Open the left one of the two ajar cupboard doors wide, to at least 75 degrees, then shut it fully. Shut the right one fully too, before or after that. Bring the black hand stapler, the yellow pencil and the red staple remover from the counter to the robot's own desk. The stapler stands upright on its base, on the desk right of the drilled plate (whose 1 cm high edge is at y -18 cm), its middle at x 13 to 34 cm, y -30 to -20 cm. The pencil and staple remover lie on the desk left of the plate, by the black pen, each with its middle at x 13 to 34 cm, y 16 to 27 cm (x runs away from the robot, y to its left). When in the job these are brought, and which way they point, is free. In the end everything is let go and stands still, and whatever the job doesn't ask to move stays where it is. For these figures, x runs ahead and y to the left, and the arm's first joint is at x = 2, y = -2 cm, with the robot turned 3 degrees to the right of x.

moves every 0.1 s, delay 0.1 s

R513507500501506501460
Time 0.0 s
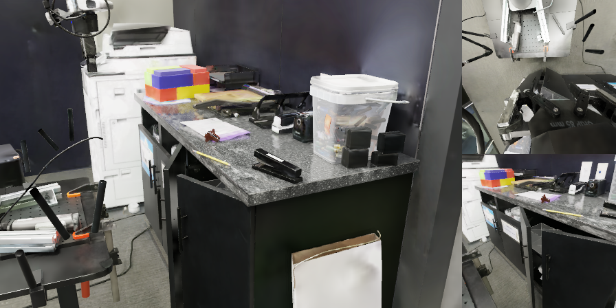C520 R395550565507599489464513592083e303467491

R526515500502511502460
R526514500502511502460
R534518502502514502462
R539519504503516502471
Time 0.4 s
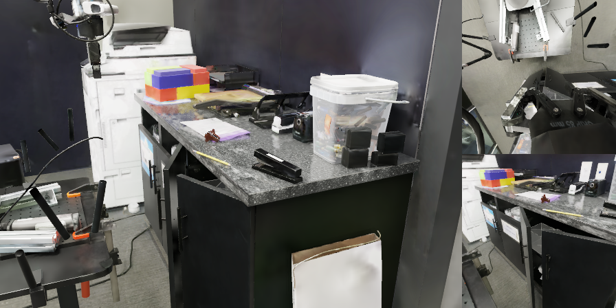C520 R399554564505599489471512595059e306466492

R541518505503517502479
R545520504503518502488
R547521504503519502500
R546520504502518502500
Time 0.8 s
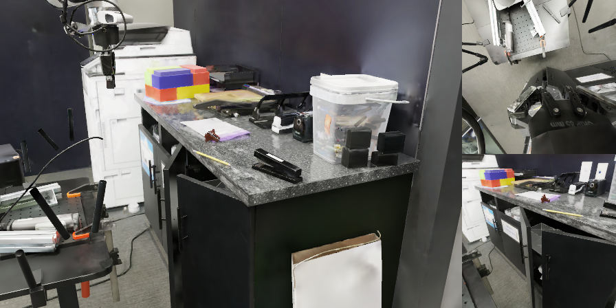C520 R411561563500600492488508599034e317465497

R547520503502519502500
R548521504502519502500
R546519504502518502500
R547520503502519502500
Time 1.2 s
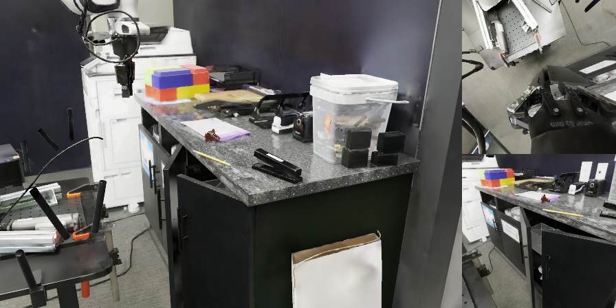C520 R421566563497600494503506600034e328466500

R549521503502519502500
R547520503502518502500
R548521503502519502500
R549522503502519502500
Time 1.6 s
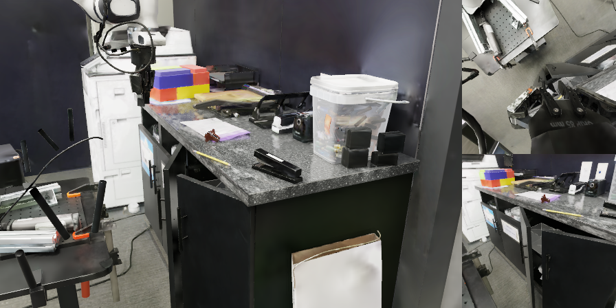C520 R432573563493600498520503598034e340468503

R547520503502518501500
R548521503502519502500
R549522503502520502500
R547520504502519502500
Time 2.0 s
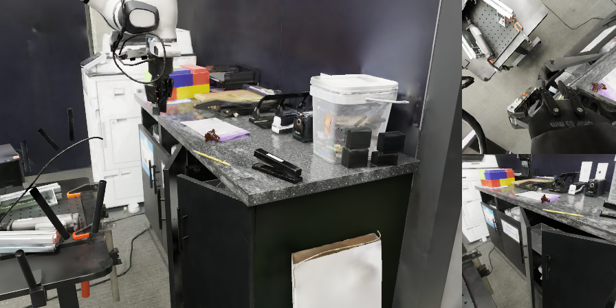C520 R446580563490600502539502592034e353473505

R548521504503519502500
R548522505503519502500
R546521505503519502500
R546523506504520503500
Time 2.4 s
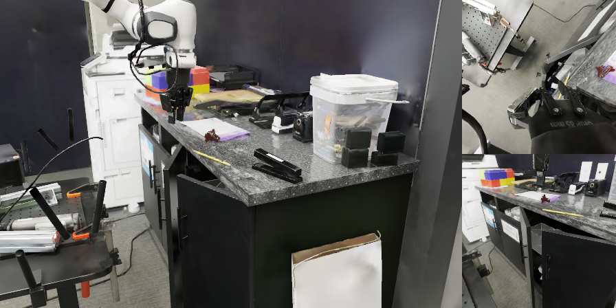C520 R458587562489599505554502584034e364479507

R546524507504521503500
R543523507504519503500
R542526509504515502500
R538526510503512501500
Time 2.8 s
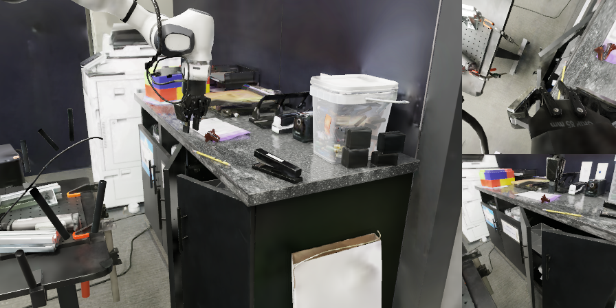C520 R469594562488599510567501574034e374486508

R534525510503509501500
R529522510502508501500
R522514508502506500500
R518511508501505500500
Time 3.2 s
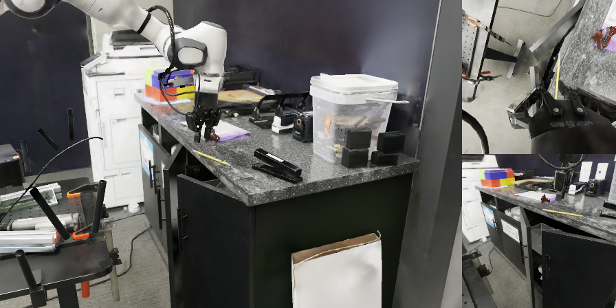C520 R475601564487599511571501570034e381493510

R515509507501504500500
R513508507501503500500
R512508506
R510508506
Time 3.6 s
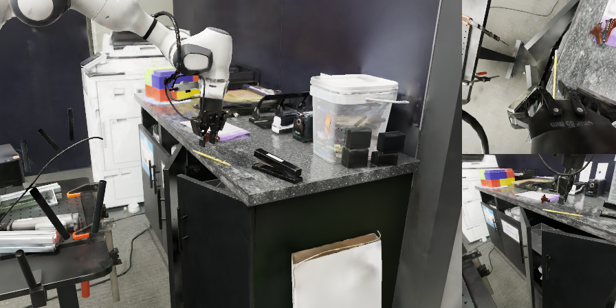C520 R479605565487598512572501569034e384497510

R510507506
R509507505
R509506505
R508503504
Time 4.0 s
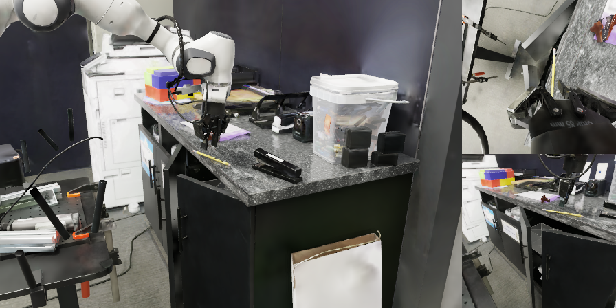C520 R480608566487598513572500569034e386499511

R506501503
R505499502
R504498501
R504498501
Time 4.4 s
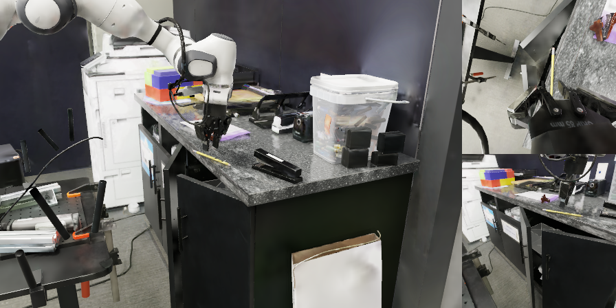C520 R481608566487598513572500569034e386500511

R504498501
R503499501
R501500502
hold
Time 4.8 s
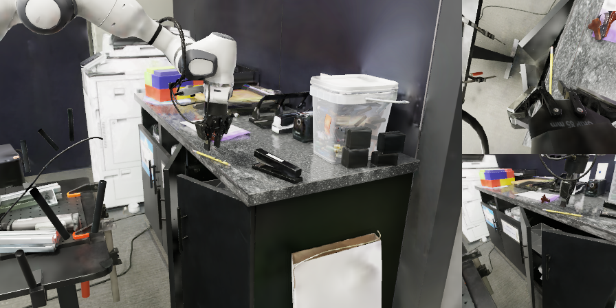C520 R482608566488598513573500568034e386501512

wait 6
R499502501
R500504503
R500506504
R501508506
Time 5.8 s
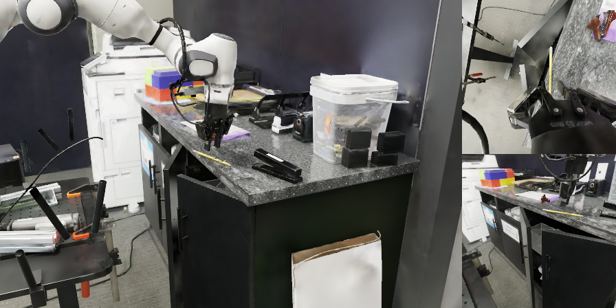C520 R482609567488598513574500568034e387501512

R501509507
R502509507
R503507506
R503507505
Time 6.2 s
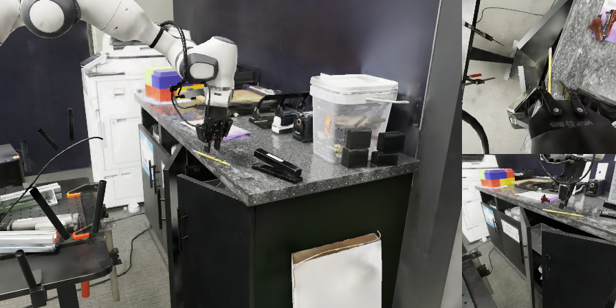C520 R482611568487598513573501568034e388503513

R504507504
R504509504
R504510504500501499500
R504510505
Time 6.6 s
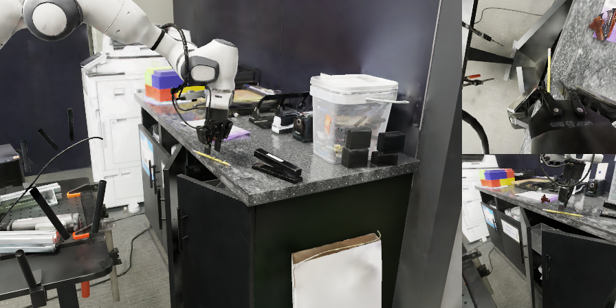C520 R482613569486598513573501568034e388505514

R504510505
R505508505
R505508503
R505509502
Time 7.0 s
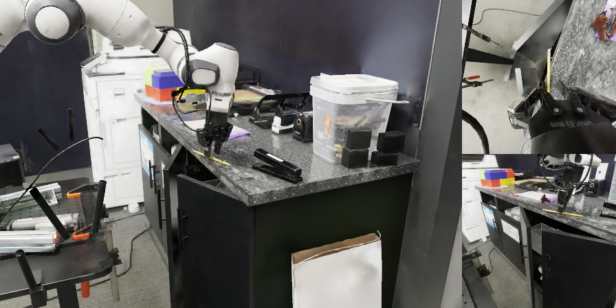C520 R482616570486598513574502568034e389506514

R505510501
R506512501
R506512502
R506512502
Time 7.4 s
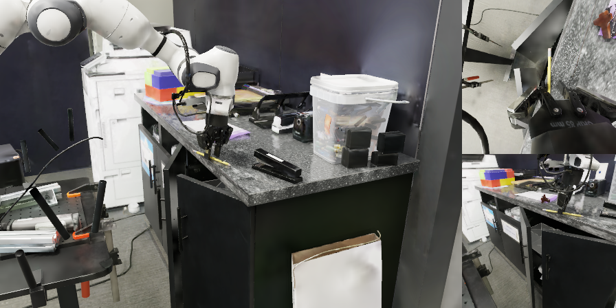C520 R482617570486598513574502567034e390507515

R505512502
R505515502
R505518502
R500500500500500500500
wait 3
R500500500500500500465
R500500500500500500465
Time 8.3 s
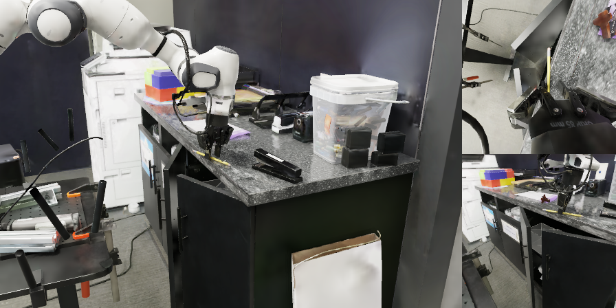C520 R482617570486598513574502567032e390507515

R500500500500500500467
R499501500500500500476
R499501499500500500485
R499501499500500500493
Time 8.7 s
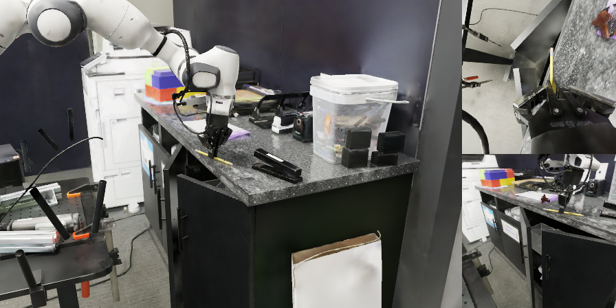C520 R482617571486598513574501567007e390507515

R499501499500500500493
R499501499500500500493
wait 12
R499483500
R499465501
R487452504500495500493
R475442507500489500493
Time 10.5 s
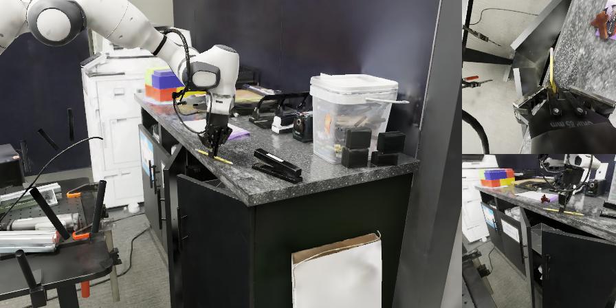C520 R482614571486598513574501567007e388505515

R461449511500483501493
R451462512500479501493
R453475510499480500493
R452483507499479500493
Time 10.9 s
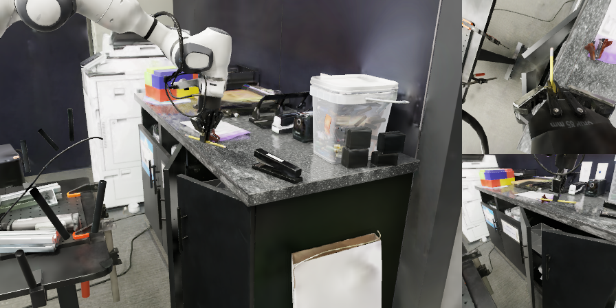C520 R472604575483598512564502577007e383497514

R452486506499478499493
R457486505499478498493
R457485506500478497493
R458484508500477496493
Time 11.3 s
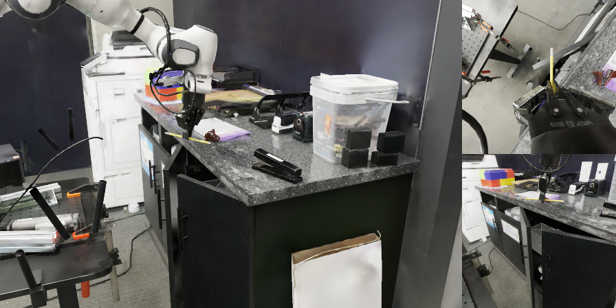C520 R458603578478597508548503587007e377491514

R462484507500478496493
R461485507500478495493
R459486507501477495493
R463487506501478495493
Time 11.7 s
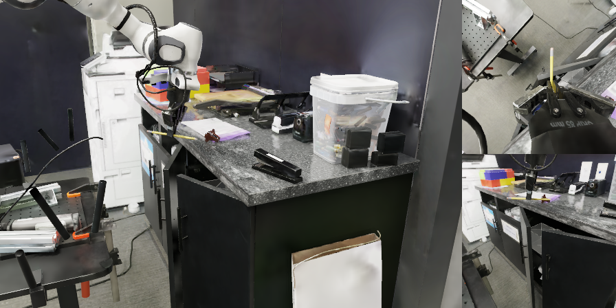C520 R446601581477597505533503594007e372486514

R462488504501477495493
R461488504501477495493
R466489503501479495493
R464490502501478495493
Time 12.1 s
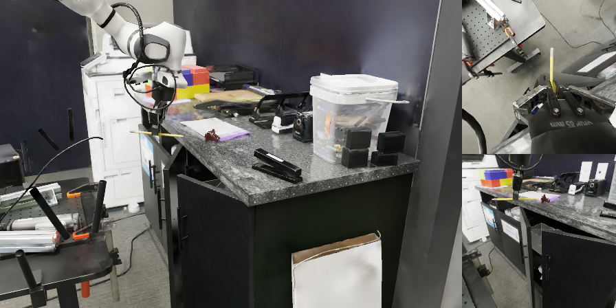C520 R433601583476597501515502599007e366481513

R462491501501476495493
R466492500501478495493
R465493499501477495493
R463494498501476495493
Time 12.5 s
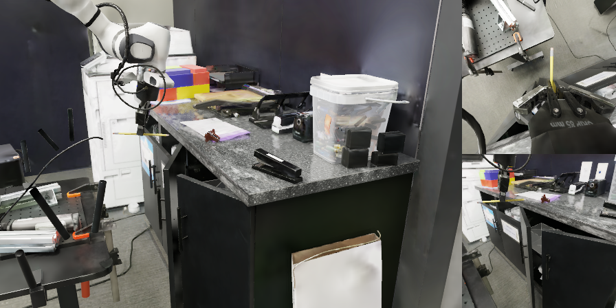C520 R421602583476597497497502600007e360477513

R468494498501478495493
R466495497501478495493
R465496496502477495493
R469496496502478495493
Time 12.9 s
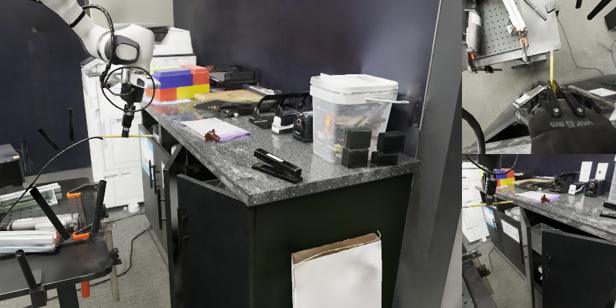C520 R408603582476597493478502598007e354474512

R467497494502477495493
R466498493502477495493
R469498494502478495493
R467500494503477495493
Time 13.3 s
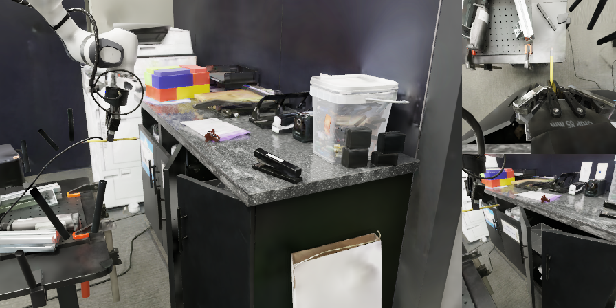C520 R394606579478597489459501591007e347471511

R465500493503476495493
R468500494503478495493
R466500494503478496493
R464500495503477496493
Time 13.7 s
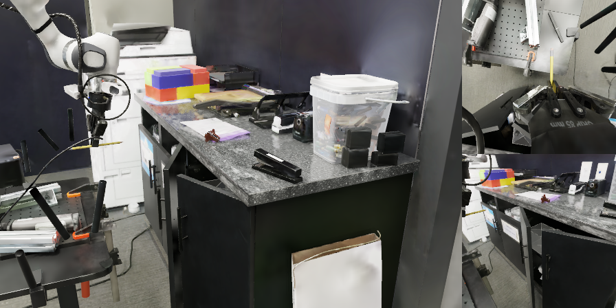C520 R383610575481597485442502582007e340469510

R467499497504478497493
R466501498504477497493
R466504498504476497493
R471503499504478497493
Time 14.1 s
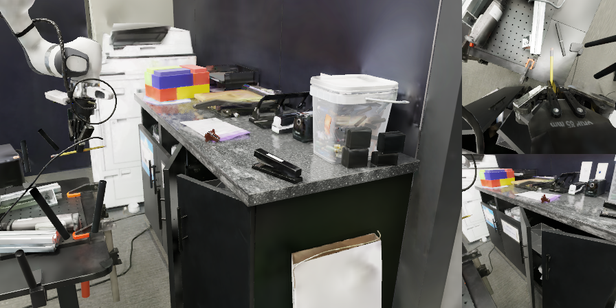C520 R372613572484597482429501571007e335468509

R472510501504481497493
R474516502504483497493
R477519503504485497493
R481527505503488497493
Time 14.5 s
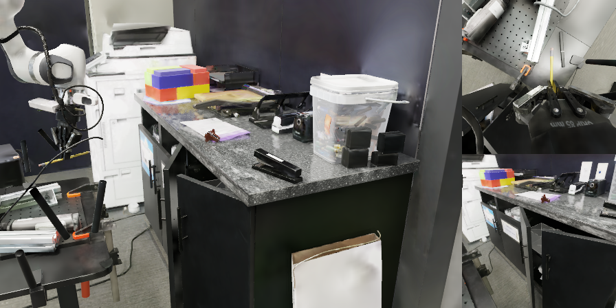C520 R361619568487597481419501558007e332468510

R486531508503491498493
R489533512503494498493
R490531515503497499493
R494523517503498500493
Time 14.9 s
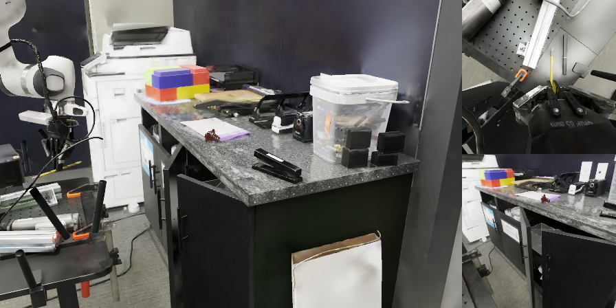C520 R357627565490598480415502553007e336469513

R496519518503498500493
R499515518503498499493
R501512519503498498493
R501510520503498498493
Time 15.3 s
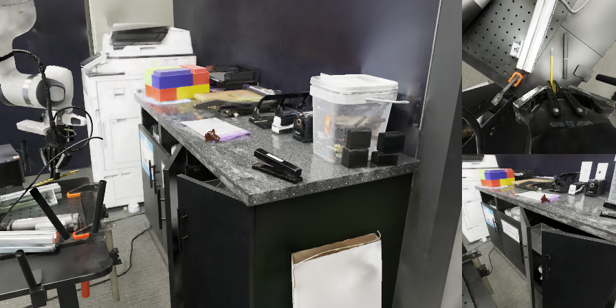C520 R354634564489597480415502553007e343472517

R502509520503498498493
R503508521503498499493
R503508521504498499493
R503508521504498499493
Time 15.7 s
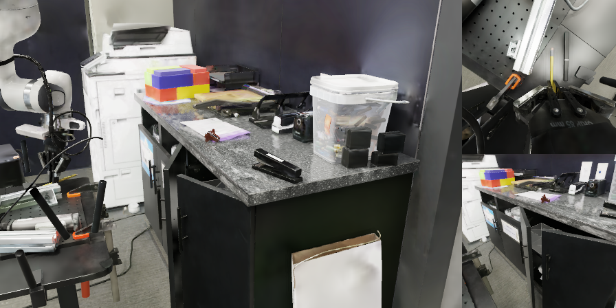C520 R353637564489597480415501553007e346474519

R504506521503498498493
R504503521503498498493
R505501522503498498493
R506499522503498498493
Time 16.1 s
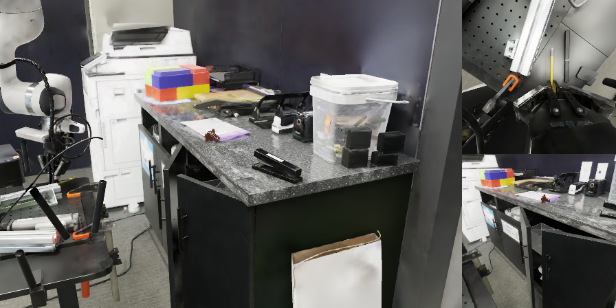C520 R352639564489597480416501554007e348475520

R506498521503498498493
R506498521503498498493
R505499518503498498493
R503500512
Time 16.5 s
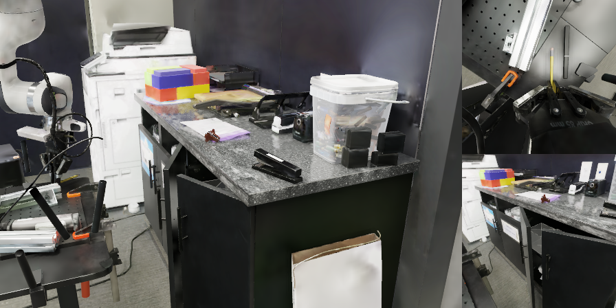C520 R354639567490598481415502553007e348475521

R501501505
hold
hold
hold
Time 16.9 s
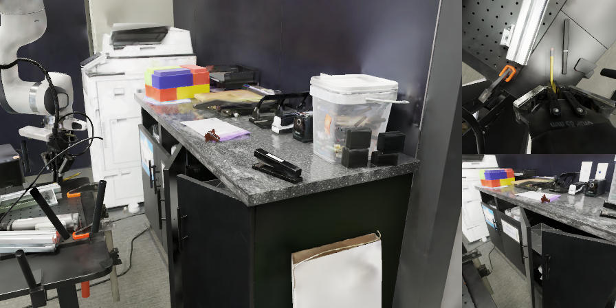C520 R354639569491598483414501552007e349476521

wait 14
R501501500
R501504500
R501507500
R500510500
R498513501
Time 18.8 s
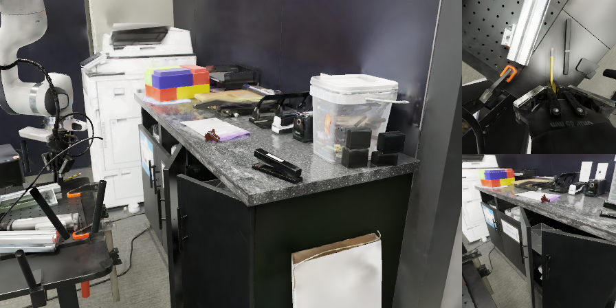C520 R355639569492598483414502552007e350476522

R497515502
R496516502
R497516503
R498516504
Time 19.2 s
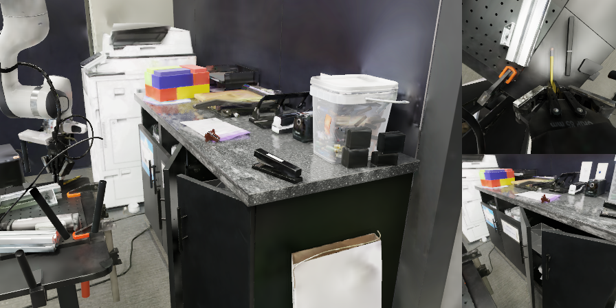C520 R354642568493598483414502551007e350477523

R499516505
R499514506
R500500500500500500493
hold
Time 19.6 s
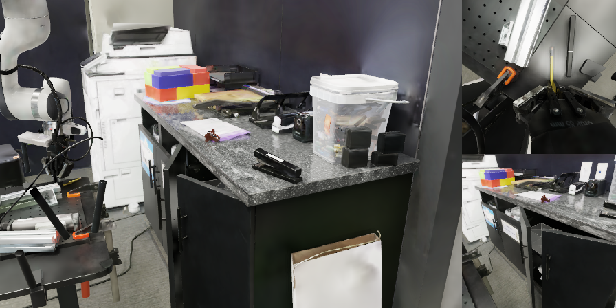C520 R354643568493598483414503551007e351478524

hold
hold
R500500500500500500514
R500499500500500500511
R500497500500500500511
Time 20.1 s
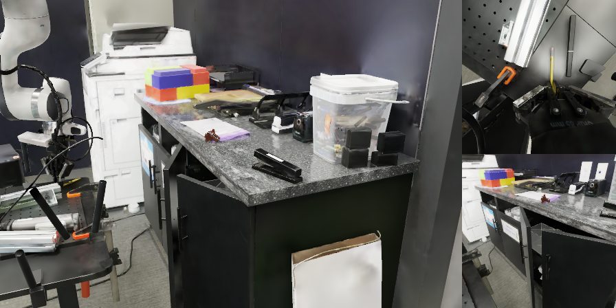C520 R354643568493598483414503551010e351478524

R499495499
R500483500
R501471500
R507451500
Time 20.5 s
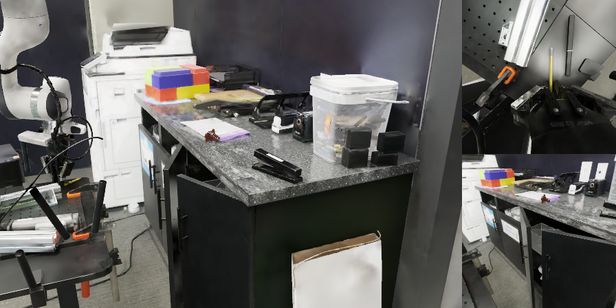C520 R354641569493598484415502552018e349476523

R513435498
R532433499498504498500
R547437501499510496500
R552454502500512497500
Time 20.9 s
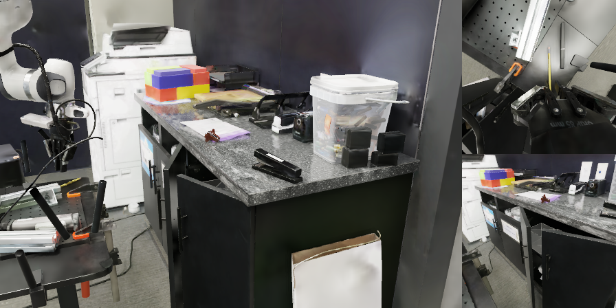C520 R359626571493599486417502556018e339470514

R550470505500513499500
R546482508500512501500
R532491508499509503500
R532494510499510503500
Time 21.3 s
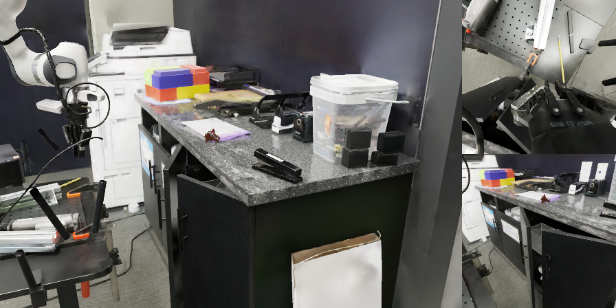C520 R375616571497599489426505567018e332467508

R534496512499511503500
R541496513499513502500
R534498511499510502500
R536500510499511502500
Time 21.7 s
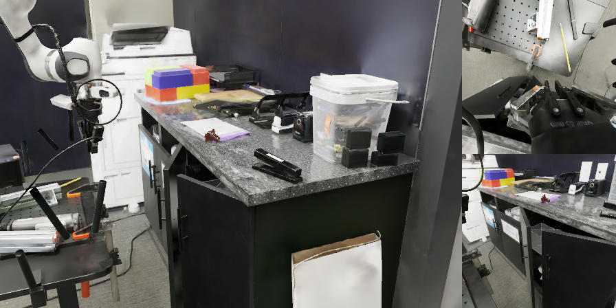C520 R386613573497600491434504575018e336468509

R538501510499512502500
R543500511499513502500
R536501509498510503500
R538502509498511503500
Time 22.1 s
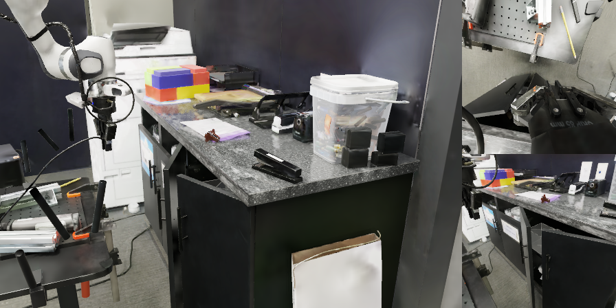C520 R399611575497600494444504583018e343470509

R540504509499512502500
R545504510499513502500
R537505508499510502500
R539506508498511502500
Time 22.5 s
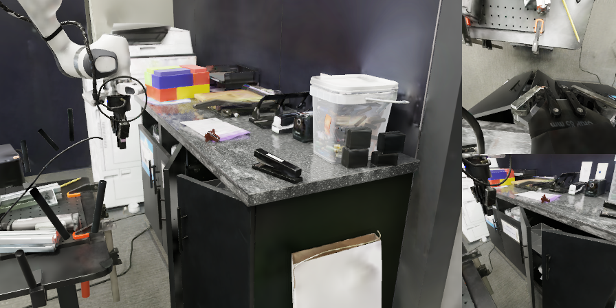C520 R409611577498600496453503588018e348472510

R541507507498512502500
R546507508499513502500
R537508506499511502500
R539509506499511502500
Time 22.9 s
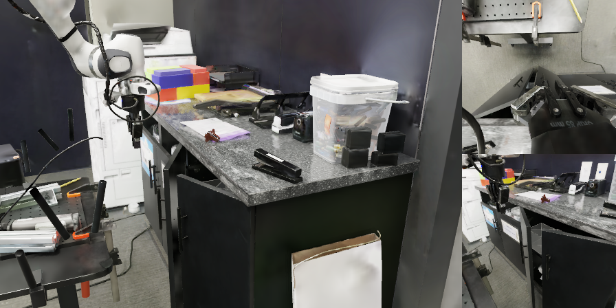C520 R421611578499600498464502593018e355474511

R541510506498512502500
R546509506499513502500
R538509505498510502500
R540510505498511502500
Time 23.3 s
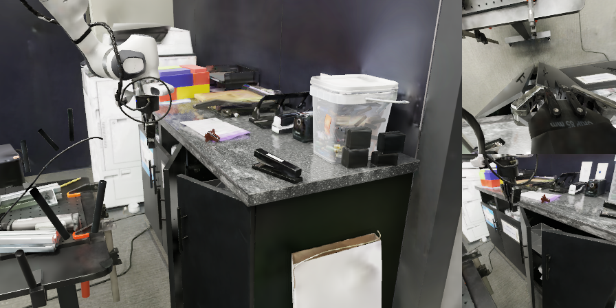C520 R435611579500600500476500597018e362478513

R541511506499512502500
R546512507499513502500
R537512505498510502500
R534520505498510503500
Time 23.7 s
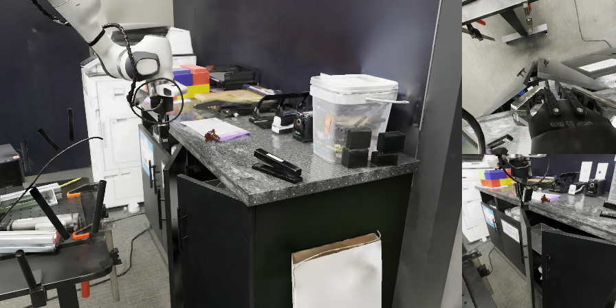C520 R445611580502600501486499599018e367482514

R532528505498510503500
R525538505498507503500
R519546504498504503500
R512551504497502502500
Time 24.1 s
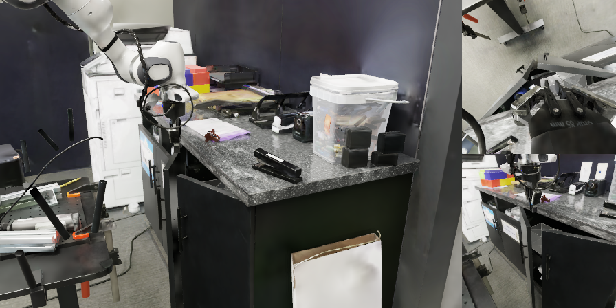C520 R453616580501600502495498600018e373488516

R509553505
R500546506498502501500
R493539506
R485526505499503500500
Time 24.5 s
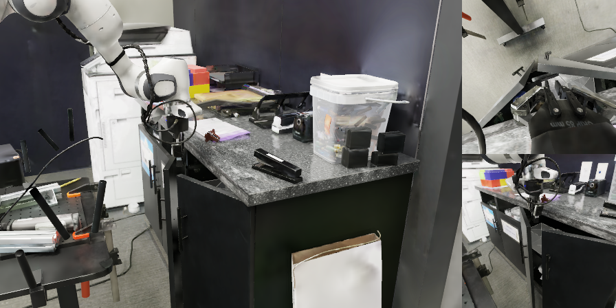C520 R454629580499600501496499600018e378494518

R479516504499504500500
R471510502499507500500
R464506500498509500500
R455503499498512500500
